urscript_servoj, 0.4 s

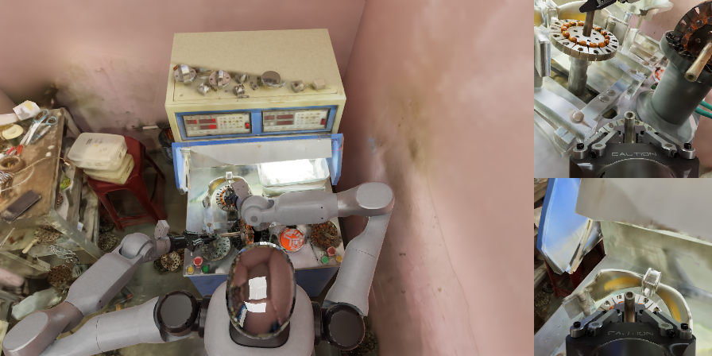R joints -136 -72 106 112 131 -11 55, 485 161 166, 60 42 -68, 57 -82 0, 13. L joints 151 -16 -95 -125 -71 18 33, 317 208 78, 38 -73 -57, -72 -62 31, 13. Camera -107 -6 1263, 52 2 -86, 6 -100 2
servoj([-2.3813, -1.2520, 1.8586, 1.9624, 2.2929, -0.1890, 0.9663]) # right
rq_move(223) # right
servoj([2.6350, -0.2852, -1.6646, -2.1784, -1.2351, 0.3061, 0.5818]) # left
rq_move(222) # left

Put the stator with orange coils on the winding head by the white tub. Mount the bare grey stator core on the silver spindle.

servoj([-2.3403, -1.2456, 1.8948, 1.9601, 2.3339, -0.2160, 0.9738]) # right
rq_move(255) # right
servoj([2.6188, -0.3345, -1.7102, -2.2420, -1.2506, 0.3542, 0.5879]) # left
rq_move(255) # left
